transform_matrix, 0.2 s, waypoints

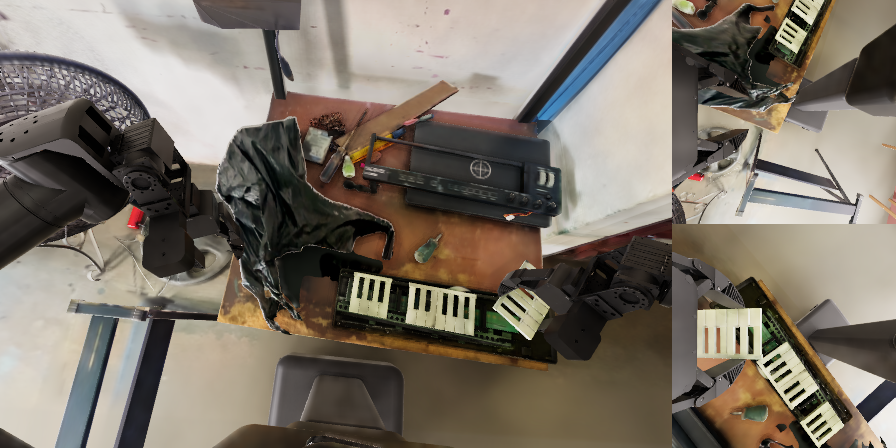R 276 -323 87, -17 13 -98, 64 77 -1, 84. L 307 253 161, -32 -12 -94, -36 93 0, 58. Camera 212 34 717, 31 3 -95, 10 -100 0
right matrix: -0.753 0.636 -0.170 0.276 0.623 0.772 0.130 -0.323 0.214 -0.008 -0.977 0.087; gripper: 0.084
left matrix: -0.879 -0.357 -0.316 0.307 -0.337 0.934 -0.117 0.253 0.337 0.003 -0.941 0.161; gripper: 0.058

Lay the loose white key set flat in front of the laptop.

right matrix: -0.498 0.858 -0.128 0.331 0.858 0.509 0.073 -0.293 0.128 -0.074 -0.989 0.076; gripper: 0.043
left matrix: -0.879 -0.354 -0.319 0.308 -0.334 0.935 -0.119 0.253 0.340 0.002 -0.940 0.161
